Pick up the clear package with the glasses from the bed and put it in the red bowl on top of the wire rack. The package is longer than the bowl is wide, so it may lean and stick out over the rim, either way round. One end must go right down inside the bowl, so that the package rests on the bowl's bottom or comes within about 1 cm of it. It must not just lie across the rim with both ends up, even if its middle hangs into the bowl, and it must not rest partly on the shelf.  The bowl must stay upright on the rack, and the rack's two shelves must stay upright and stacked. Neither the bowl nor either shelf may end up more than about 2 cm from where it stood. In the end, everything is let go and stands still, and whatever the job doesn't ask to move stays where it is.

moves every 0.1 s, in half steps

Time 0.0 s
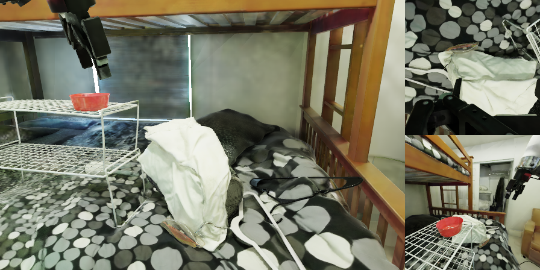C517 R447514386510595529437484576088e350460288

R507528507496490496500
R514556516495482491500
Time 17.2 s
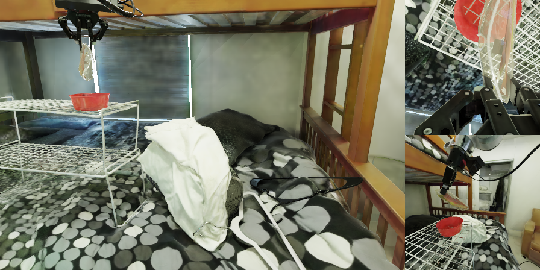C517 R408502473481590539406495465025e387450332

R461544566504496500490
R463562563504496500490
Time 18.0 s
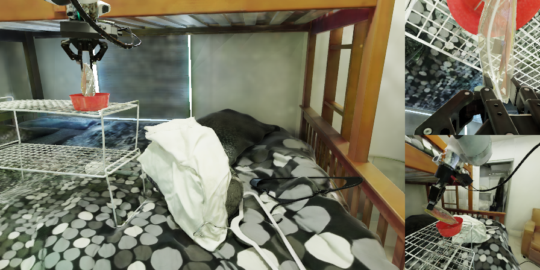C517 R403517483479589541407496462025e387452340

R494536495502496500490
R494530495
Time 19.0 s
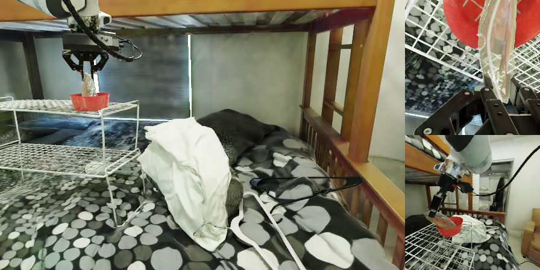C517 R403524483479589541408496461025e387452341

R494506499
R494504499
R494504499
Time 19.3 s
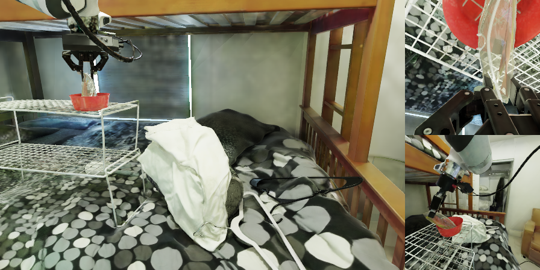C517 R403525483479589541408496461025e387452341

R496504500
R498504498
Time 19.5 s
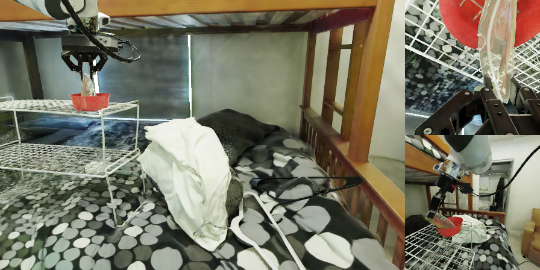C517 R402525483479589541408496461025e387452341

hold
R502502496
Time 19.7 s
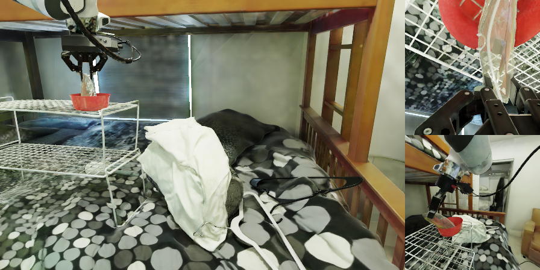C517 R402525483479588541408496461025e387452341

R502502496
R502502496
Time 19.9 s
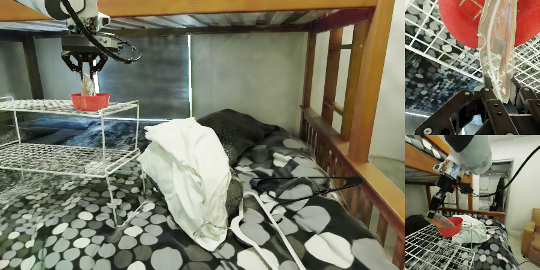C517 R402525483478588542408496461025e387452341

R502502496
R502502496
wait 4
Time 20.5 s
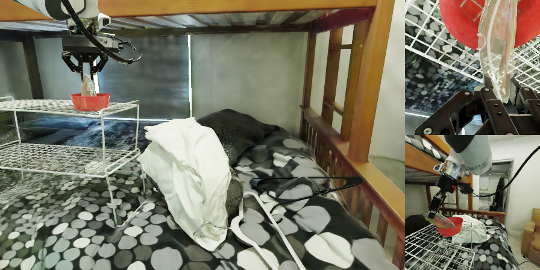C517 R402525483478588541408496461024e387452341

R500498498502500500533
R500498498502500500533
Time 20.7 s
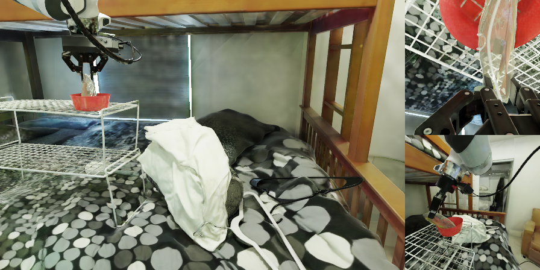C517 R402526483479588542408496461029e387452341

R500498498502500500533
R498496500502500500524
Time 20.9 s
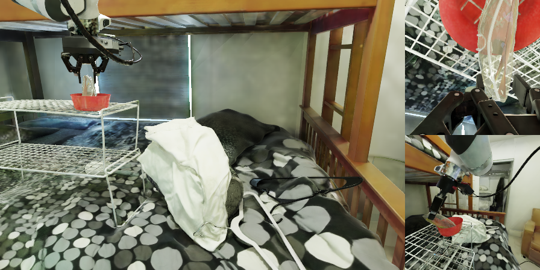C517 R403526483479588542408496461047e387452341

R496492502502500500515
R496492502500500500506
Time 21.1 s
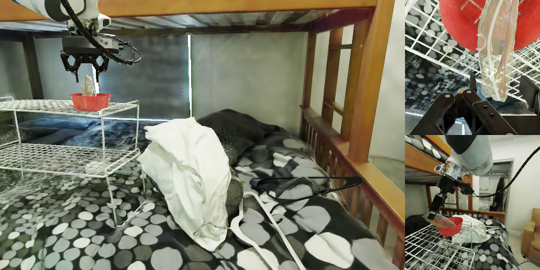C517 R403526483479588542408497461057e387452340

R496494502
R498498502
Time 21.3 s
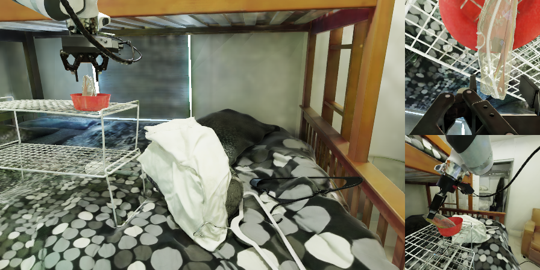C517 R402525483479588542408497460057e387452340

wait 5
R503482490
R506462481
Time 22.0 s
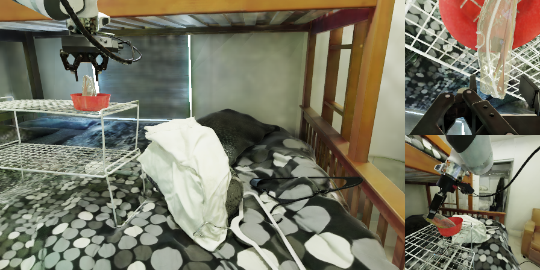C517 R402525482479588542408497460057e387452340

R510430461500500500510
R516404443498500500510
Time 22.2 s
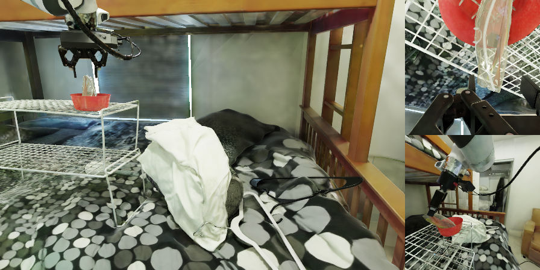C517 R402520481478588543409497460064e387451337

R518386423498502500515
R517378411496502498507
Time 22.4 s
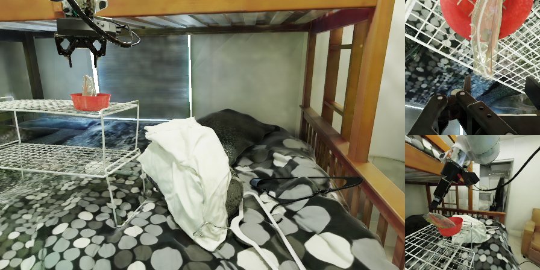C517 R403512477478587543409497460072e386450332

R511392411496502498511
R507408416
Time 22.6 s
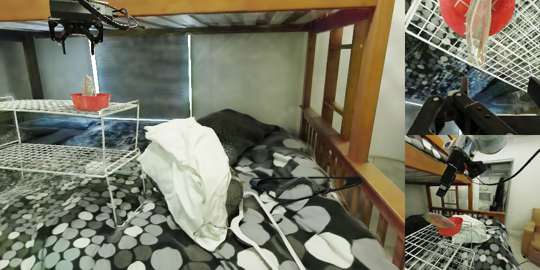C517 R403503471477587544409497459077e385449326

R508446443496502498505
R510478465494502497500
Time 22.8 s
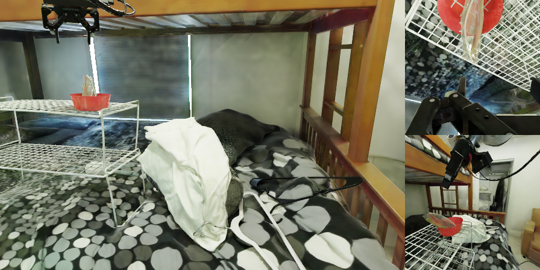C517 R402497467477587544409497459080e385448322

R512502481494504497500
R513514489494504497500
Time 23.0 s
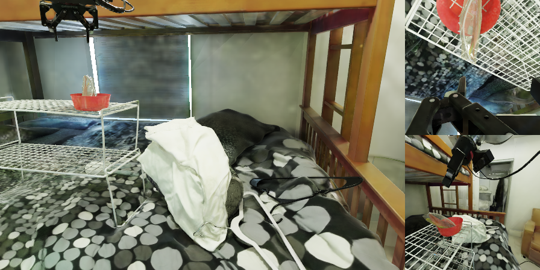C517 R402496466477587544409497459080e385448321

R515514492494504497500
R515510494494502497500
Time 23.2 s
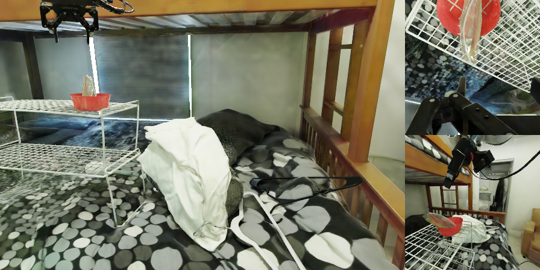C517 R403497465478588543409497460080e385448321

R513506495
R508502497
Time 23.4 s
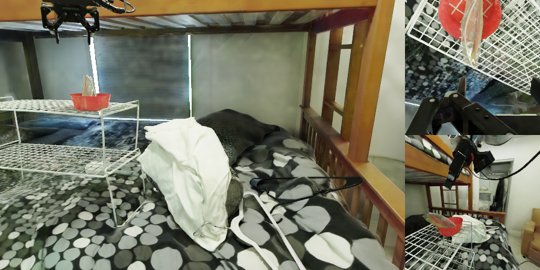C517 R404498465478588542408497460080e385448321

R504500500
hold
